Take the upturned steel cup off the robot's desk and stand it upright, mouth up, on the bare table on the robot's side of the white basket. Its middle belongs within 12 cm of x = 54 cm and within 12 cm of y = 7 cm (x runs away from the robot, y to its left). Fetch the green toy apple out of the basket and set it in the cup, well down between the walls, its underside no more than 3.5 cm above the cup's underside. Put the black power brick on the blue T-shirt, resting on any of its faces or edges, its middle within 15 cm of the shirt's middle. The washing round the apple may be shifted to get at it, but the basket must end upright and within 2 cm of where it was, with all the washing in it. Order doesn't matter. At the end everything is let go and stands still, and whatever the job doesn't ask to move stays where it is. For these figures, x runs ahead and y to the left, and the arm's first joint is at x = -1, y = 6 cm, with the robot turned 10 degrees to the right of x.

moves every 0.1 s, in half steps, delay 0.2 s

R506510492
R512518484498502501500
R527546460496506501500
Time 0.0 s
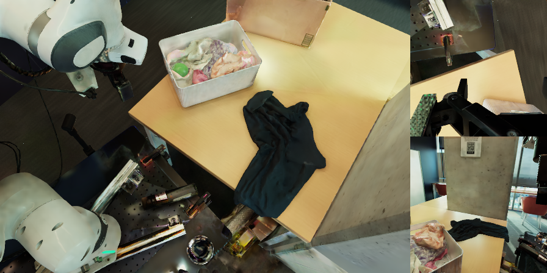C563 R434651358482598510440481578088e391569246

R542568441494510500500
R562596416492514500500
R573614399489516499500
R580624387489518497500
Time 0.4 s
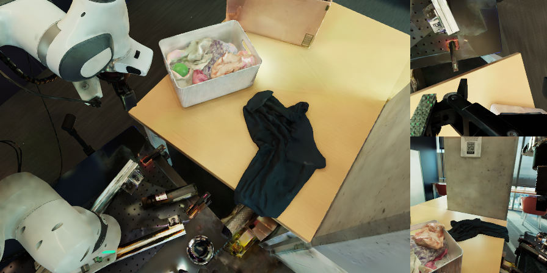C563 R437658353480598507443483581088e391569246

R579628385489518497500
R579628385489516497500
R577630386489516499500
R578630388487516500500
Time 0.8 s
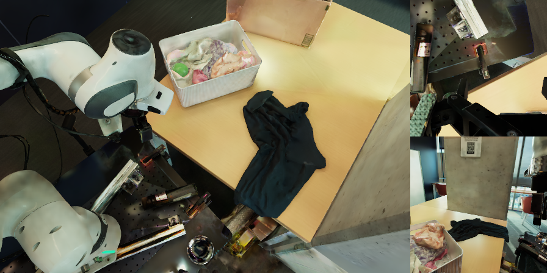C563 R448676337480598502452488587088e391569248

R579632389487516500500
R576628394485516500500
R573624399486514502500
R563608413489512504500
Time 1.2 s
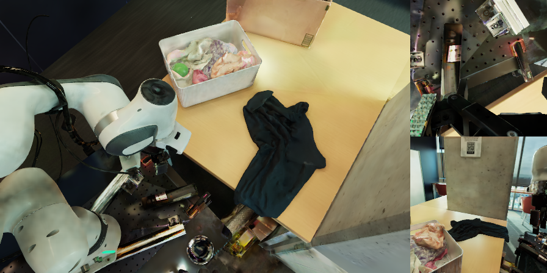C563 R459697318480598498462494592088e397566255

R557594428490510503500
R545568448492506502500
R535548464494502500500
R526526481
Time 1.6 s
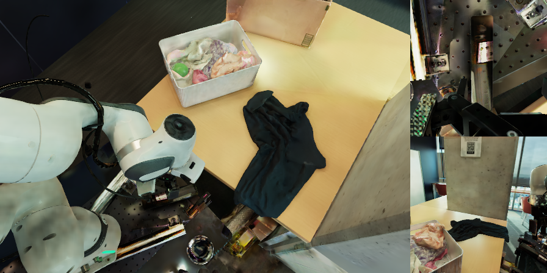C563 R466710307478597495469498595088e407564264

R523512493
R520502498
R518500498
R518498497
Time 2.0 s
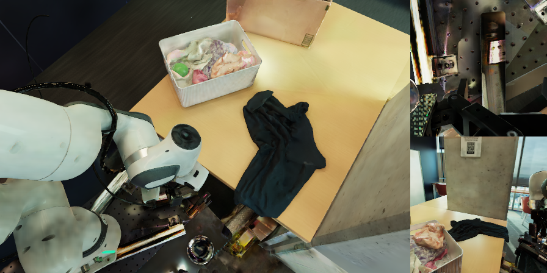C563 R468715304477597493470500595088e414564268

R516498497
R514500498
R510500499
R506502498
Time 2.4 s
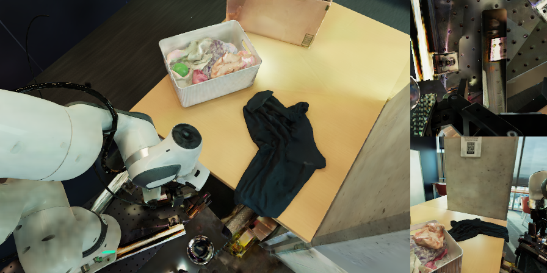C563 R469715304478597493469500595088e414564268

hold
hold
hold
hold
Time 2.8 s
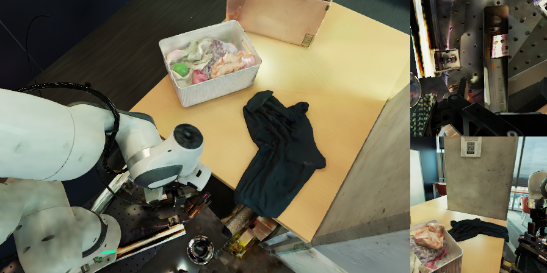C563 R470715304478597493469500595088e415564268

hold
hold
R496512499500502500476
R493528498502502499476
R487556498502502499479
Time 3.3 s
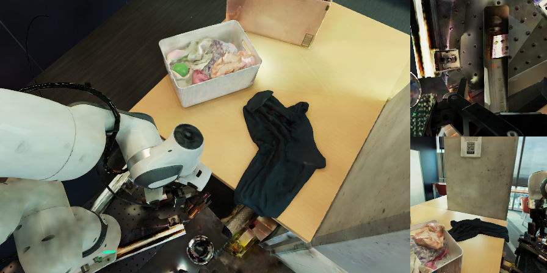C563 R470715304478597493469500595087e416564268

R479578494502502499488
R473588494
R474570498
R475560501
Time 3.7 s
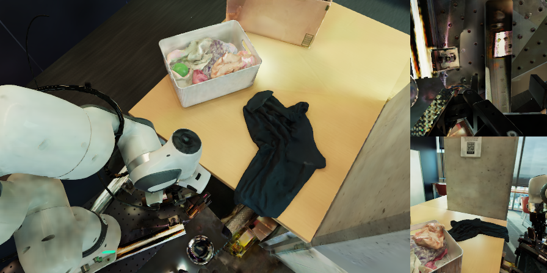C563 R470721303481598493469500595064e421564271

R478550505
R482544508
R482540508
R484532509
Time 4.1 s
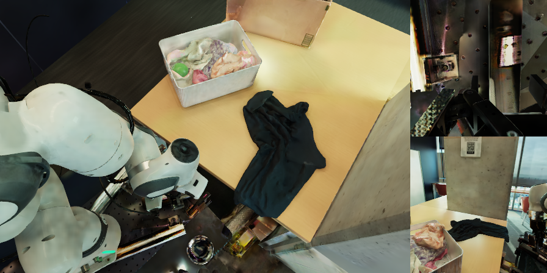C563 R468731302480598493469500595064e431567278

R484526509
R487522511
R487520512
R487520512
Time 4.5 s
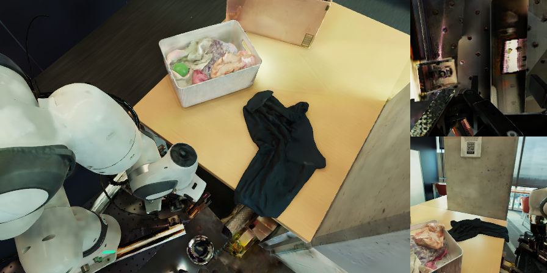C563 R467735301480598493469500595064e436568281

R487522512
R489516512
R491510511
R493506511
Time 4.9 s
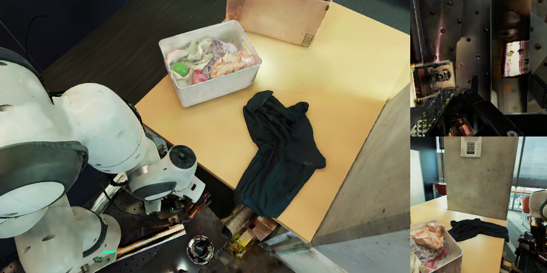C563 R466738301480598493469500595064e439570283

R493502513
R493500513502502499460
R493500511502504499460
R492500509500502500460
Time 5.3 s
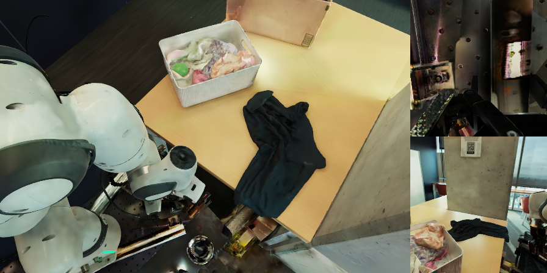C563 R466739302479598493469500595060e440570284

R493500504500502500460
R496500501500500500460
R496500499500502500460
R496500499500500500460
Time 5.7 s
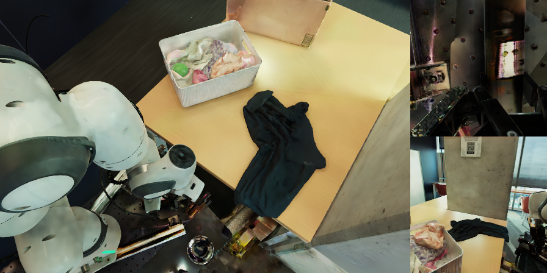C563 R466738303479598494470500595045e440570284

R496500499
R496500499
R496500499
R496500499
R496500499
R496500499
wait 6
R497490499
R500478500
R507446502
R516412503
R536380508
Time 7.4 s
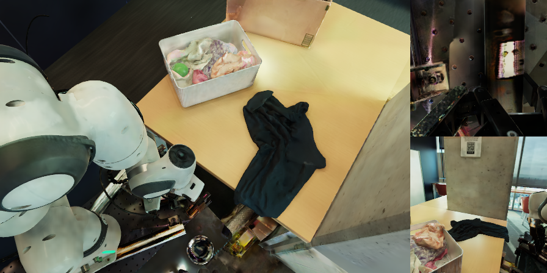C563 R465738303479598494470500595045e438569283

R554358512
R589376522499500496490
R615400527498496494490
R646442532497494497490
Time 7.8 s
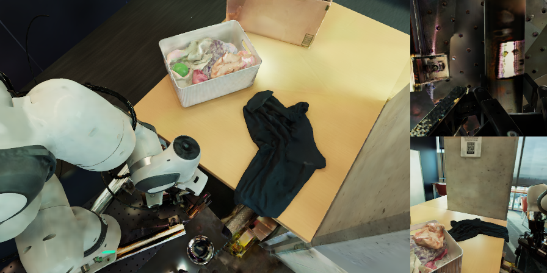C563 R468727306478597494468498595045e430566278

R666476536494492500490
R684500539492490502490
R693516540493488504490
R699524540491488505490
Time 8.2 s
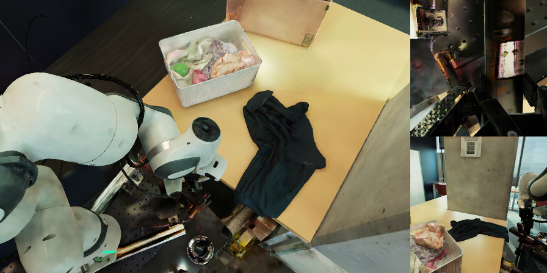C563 R488718315482598496464497593045e432567278

R703524539491486505490
R703520539491486505490
R705516539490486503490
R706514536492486502490
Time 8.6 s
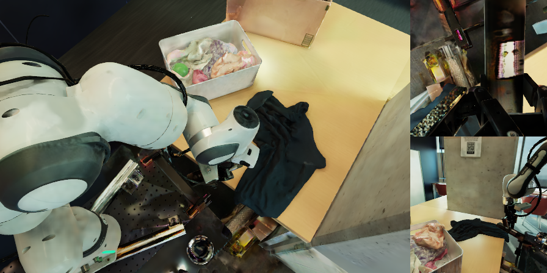C563 R512722325482598495458497591045e448575287

R708510533492486502490
R707510532492486500490
R707510532490486501490
R695520527490488501490
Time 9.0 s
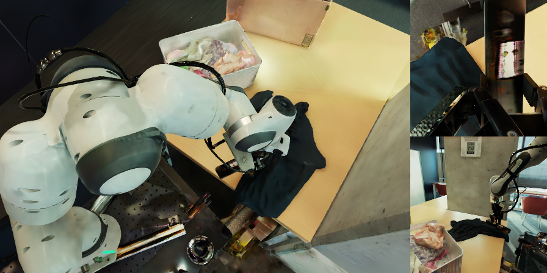C563 R534725334482598494453497588045e462587294

R685532522490490501490
R662546510490494501490
R644556499491498499490
R615546487491500499490
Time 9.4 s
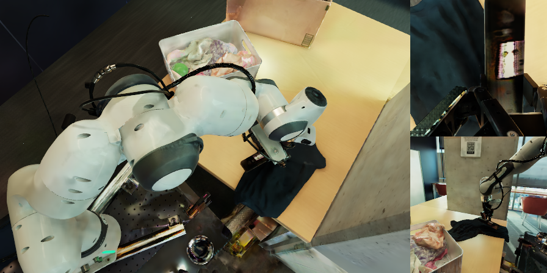C563 R556730343481598493448496585045e474604300

R594530479491500499490
R571504472491500499490
R555484468491500499490
R546470465491500497490
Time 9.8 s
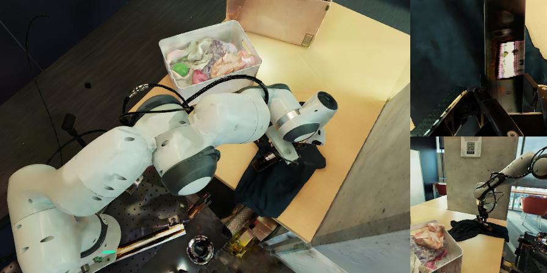C563 R567741347481598493447496585045e482623303

R541470462491500497490
R533470458491500499490
R531472457491502499490
R528474462493502498490
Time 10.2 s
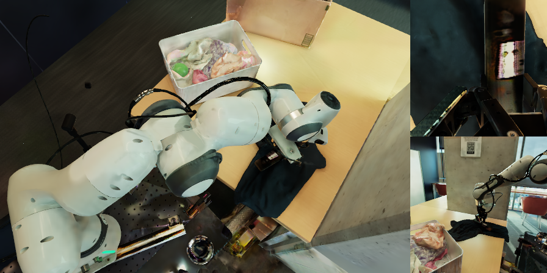C563 R569741348481598492447496585045e483627303

R521482473495502497490
R508490487
hold
R493502504
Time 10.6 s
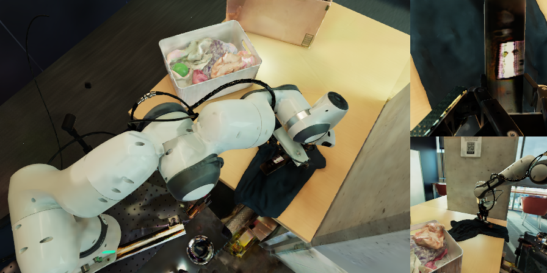C563 R574738342482598490447499585045e484627302

R493502504
R495502504
R496502501
hold
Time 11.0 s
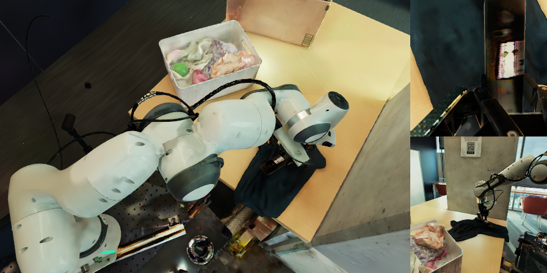C563 R573737343482598489447500585045e484628302

hold
hold
hold
R499506498
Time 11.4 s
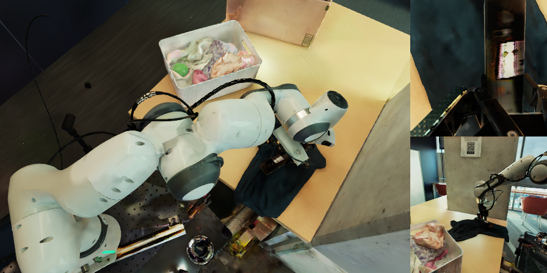C563 R573738343482598489447500585045e484628302

R499510498
R500514500
R501518502
R503520503
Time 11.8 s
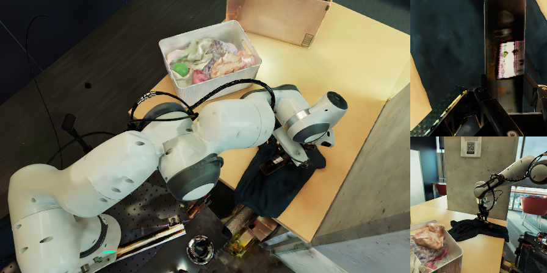C563 R573738342482598489447500585045e484628302

R505520503
R508522504
R510522505
R511522507
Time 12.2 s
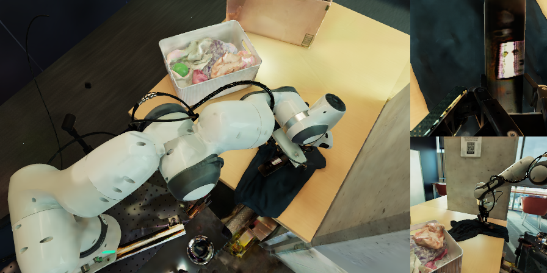C563 R572741342481597488447500585045e484629302

R511522507
R513524507
R513528507
R513534507
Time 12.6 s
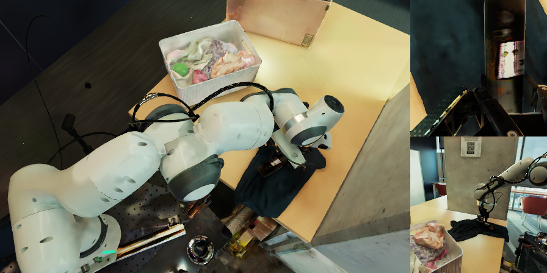C563 R572742342481597488447500585045e484629302

R500500500500500500490
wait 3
R500500500500500500519
R500500500500500500519
R500500500500500500519
R498500501500500500512
hold
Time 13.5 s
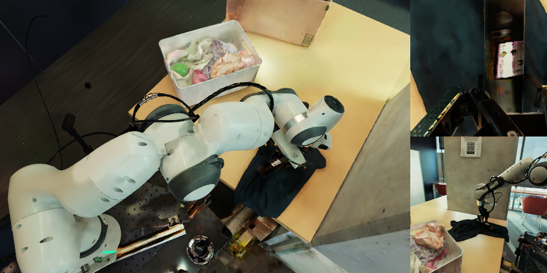C563 R572742341481597488447500585060e484629302

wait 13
R506478505
R509456508
R495432489496502508525
R475416468493502517525
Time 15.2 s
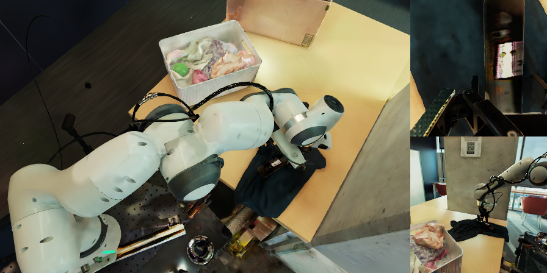C563 R572742342481597488447500585064e484629302

R439428427485504532522
R411446396480506542513
R388468371478506551500
R377480360477506553500
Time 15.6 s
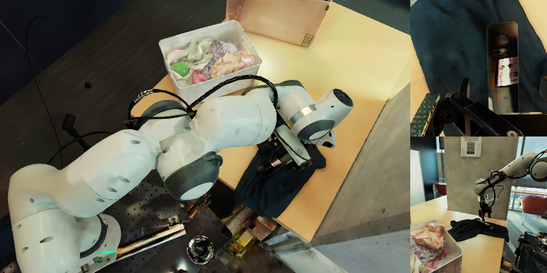C563 R565730334469593481449501586089e484624301

R372482358477504555500
R370478360477504555500
R371474362478502557500
R371472362478502557500
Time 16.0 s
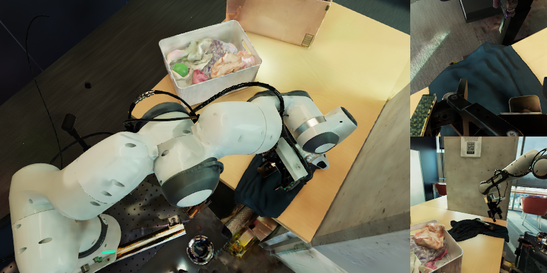C563 R549728315447580473454500589089e484621297

R373478364479502555500
R375486363479502555500
R378502364479502555500
R380516366480504557500
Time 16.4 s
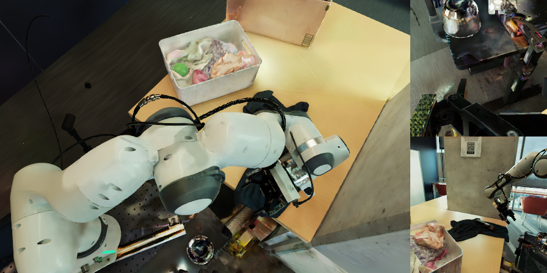C563 R530725294426558465458500591089e485620294

R394530376483504552500
R408542386484504549500
R434540416490502537500
R457534442494500529500
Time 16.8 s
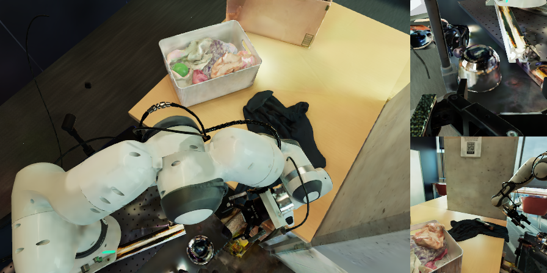C563 R510726271412529463461502592089e488624290

R483520472499498517500
R500508492503496510500
R509504501506496506500
R512502505506496505500
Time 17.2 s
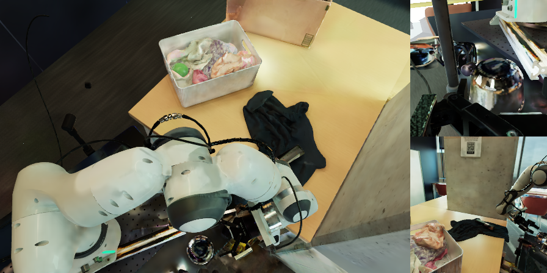C563 R503730264409518463463503593089e490629288

R512502505506496505500
R514502504506496505500
R512504505505498503500
R510508505
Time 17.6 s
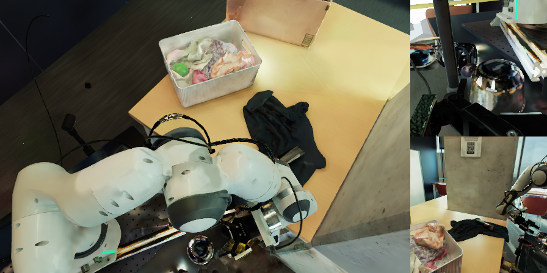C563 R503729264409517462462502593089e490629288

R505510503
R503510501
R499506498
hold
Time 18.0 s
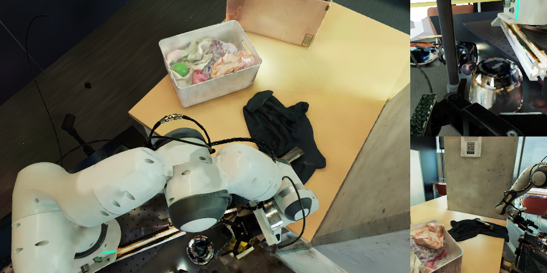C563 R505730265409517462461500592089e490631288

hold
hold
hold
hold
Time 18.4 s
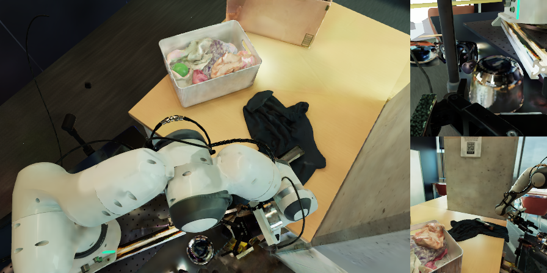C563 R505731264409517462461500592089e490632288

hold
R499496503
R499496503
R499496503
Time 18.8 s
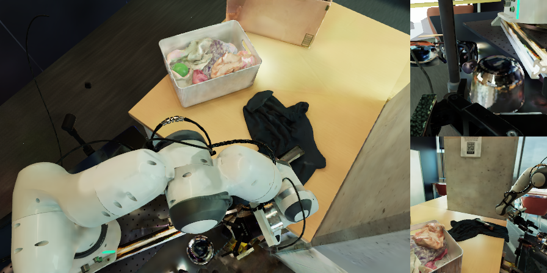C563 R505730264409517462461499592089e490632288

R499496503
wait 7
R491502497
R483504493
R466510484
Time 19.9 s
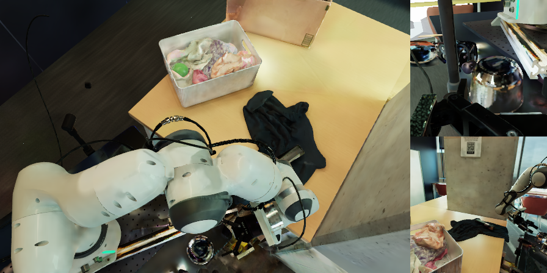C563 R505730264409517462461499592089e490631288

R453516477
R460516479
R459518477
R464518478
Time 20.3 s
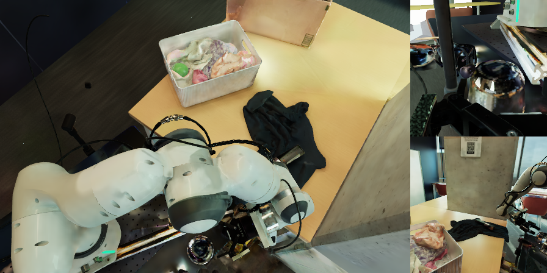C563 R501731263409515462462499592089e490630287

R466518477500498494500
R473516479500498494500
R480518483500498494500
R488520487500498494500
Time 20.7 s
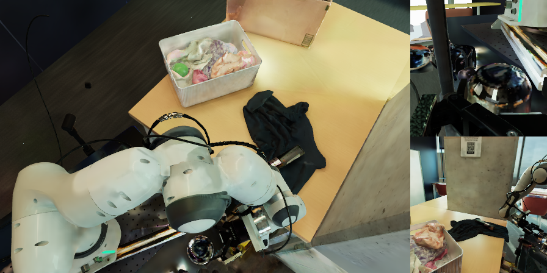C563 R494733260409514462462499592089e489627287

R492522488500498494500
R495522489500498494500
R497524490
R497526490
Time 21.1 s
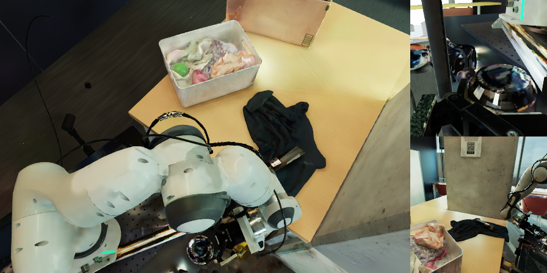C563 R492734259409515462461498592089e489626287

R500526492
R500522492
R502520493
R505518494
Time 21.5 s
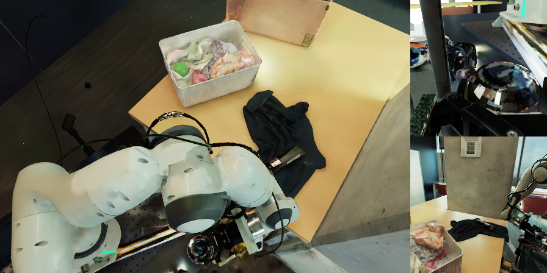C563 R491735259409515462461498592089e489626287

R505518494
R506518494501500496460
R505514494499500496460
R503510495499500498460
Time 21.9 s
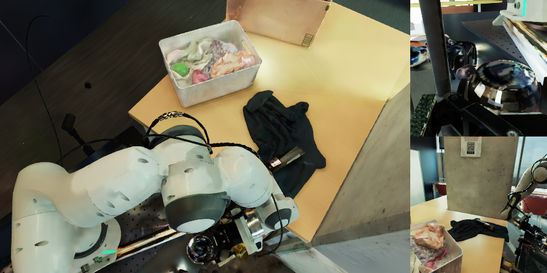C563 R491736259409516462461499592087e489626287

R503510495499500498460
R503510495499500498460
R503510495499500498460
R503510497
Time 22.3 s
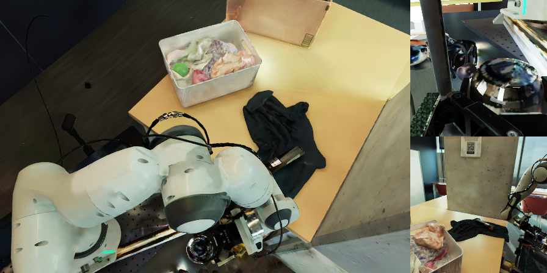C563 R491736259409516462461499592084e489626287

R503510497
R503510497
R503510497
R503510497
R503510497
R503510497
R503510497
R503510497
R503510497
R503510497
R503510497
R504498499
R504484501
R508452506
R510420512498500494490
R509402537498504480490
R503390558496506466490
R495396585496510447490
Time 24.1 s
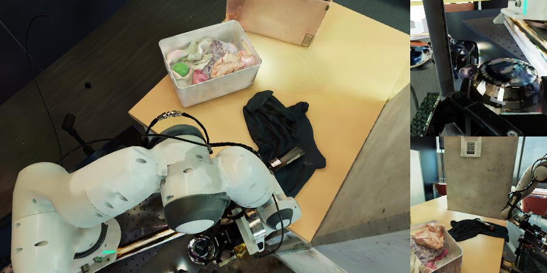C563 R493733259410519462461501592083e487620287

R485406605496512434490
R474416617496514426490
R468424617495516424490
R463434614495518424490
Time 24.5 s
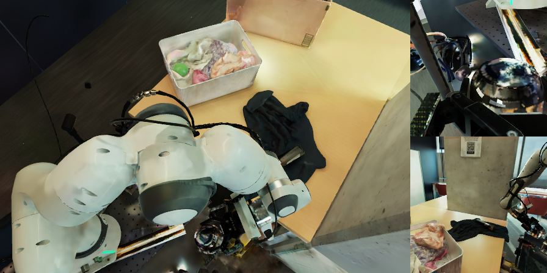C563 R497724268416540463465514593083e479604288

R461446611497518423490
R463460610497518423490
R465470609498518425490
R467480609498516425490
